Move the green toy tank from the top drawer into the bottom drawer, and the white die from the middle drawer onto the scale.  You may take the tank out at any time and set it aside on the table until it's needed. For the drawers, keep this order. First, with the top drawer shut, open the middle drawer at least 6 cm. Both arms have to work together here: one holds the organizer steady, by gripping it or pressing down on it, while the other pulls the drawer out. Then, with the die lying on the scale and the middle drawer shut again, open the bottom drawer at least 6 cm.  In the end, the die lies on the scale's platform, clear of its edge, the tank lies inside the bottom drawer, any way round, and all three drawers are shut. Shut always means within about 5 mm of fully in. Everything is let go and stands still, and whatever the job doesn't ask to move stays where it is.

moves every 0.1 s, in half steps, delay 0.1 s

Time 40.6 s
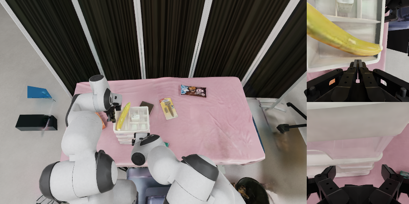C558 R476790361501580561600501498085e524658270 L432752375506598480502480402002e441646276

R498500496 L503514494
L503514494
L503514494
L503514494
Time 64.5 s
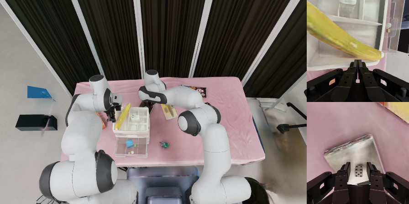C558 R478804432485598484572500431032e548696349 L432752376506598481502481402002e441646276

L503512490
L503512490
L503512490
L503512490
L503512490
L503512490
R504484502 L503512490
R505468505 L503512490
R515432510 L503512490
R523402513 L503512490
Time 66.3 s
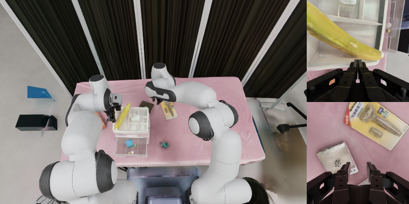C558 R498780425495599491573498432032e557671335 L432752376506598481502481402002e441646276

R565470443517486490500 L503512490
R560470435519484490500 L503512490
R550472433519482492500 L503512490
R537478422517478492500 L503512490
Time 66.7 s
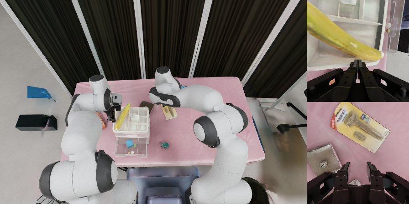C558 R507776416500600496576498435032e559662324 L432752376506598481502481402002e441646276

R526482414517474492500 L503512490
R517486419515474494500 L503512490
R510490415515474494500 L503512490
R506492414515474494500 L503512490
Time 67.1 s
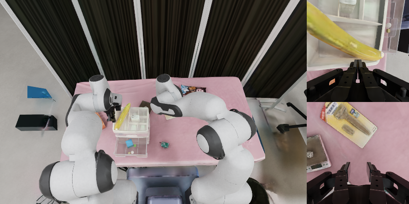C558 R509774403505600501582497442032e559654312 L432752376506598481502481402002e441646276

R503492422513476495500 L503512490
R501492420513474495500 L503512490
R500492417513474495500 L503512490
R497492423512476497500 L503512490
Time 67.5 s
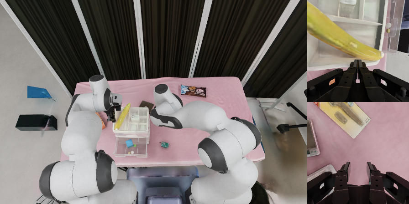C558 R510774390509599505587495451032e558650300 L432752376506598481502481402002e441646276

R493490419512476499500 L503512490
R490488414512474499500 L503512490
R489488420512476499500 L503512490
R488488416514474498500 L503512490
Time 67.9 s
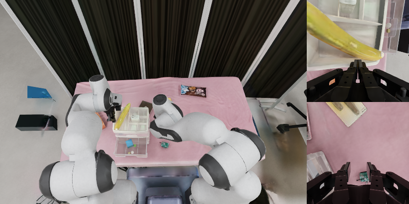C558 R510774377511599509591494459032e556647287 L432752376506598481502481402002e441646276

R488488416514474498500 L503512490
R487488420512476497500 L503512490
R481488419512474497500 L503512490
R475488419512472497500 L503512490
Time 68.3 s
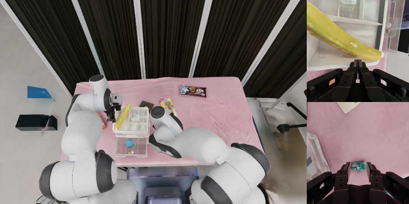C558 R509774363514598513594491468032e556647274 L432752376506598481502481402002e441646276

R471490424512474499500 L503512490
R460492425508474503540 L503512490
R451496424504476504540 L503512490
R448496431499478506540 L503512490
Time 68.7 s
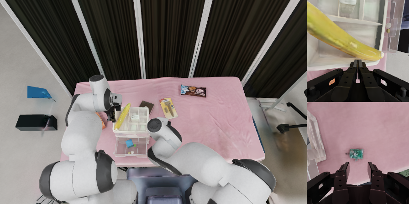C558 R506773351514598517597490477044e557647263 L432752376506598481502481402002e441646276

R437500434495478507540e520500486 L503512490
R429502435493478507531e516498504 L503512490
R429504439491480507522 L503512490
R423508439487482509513 L503512490
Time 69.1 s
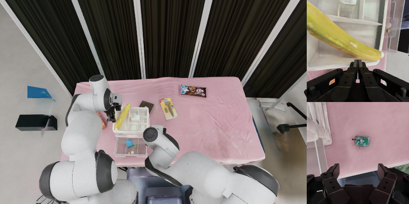C558 R498774341511598517599491485081e559648259 L432752376506598481502481402002e441646276

R419510436485484508500 L503512490
R418512440483484506500 L503512490
R408524445485484508500 L503512490
R399534450487484509500 L503512490
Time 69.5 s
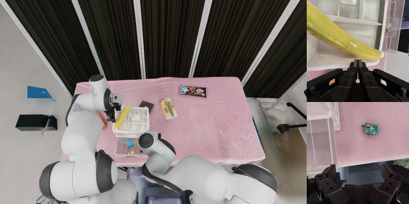C558 R491776332508599514599493491084e560647261 L432752376506598481502481402002e441646276

R400538456489488511500 L503512490
R398552480498492514500 L503512490
R399564502508494515500 L503512490
R414556510509496513500 L503512490
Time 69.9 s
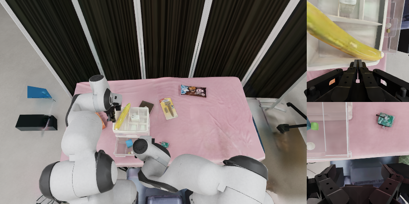C558 R483781328506598517600495495084e556647268 L432752376506598481502481402002e441646276

R430544532513496512500 L503512490
R441526556523496511500 L503512490
R449512575531496510500 L503512490
R452506581533498510500 L503512490
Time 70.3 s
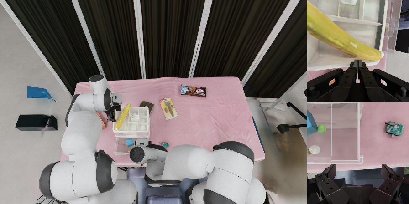C558 R480786335505595531600495497084e551647279 L432752376506598481502481402002e441646276

R454502581533498510500 L503512490
R456500583535498510500 L503512490
R458500586536498506500 L503512490
R460500586536500506500 L503512490
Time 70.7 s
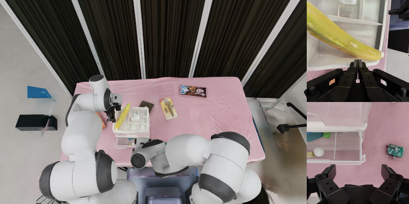C558 R479786347503586551600498497084e550648287 L432752376506598481502481402002e441646276

R461502572524500505500 L503512490
R461504558515500506500 L503512490
R460506548507498505500 L503512490
R461506542 L503512490
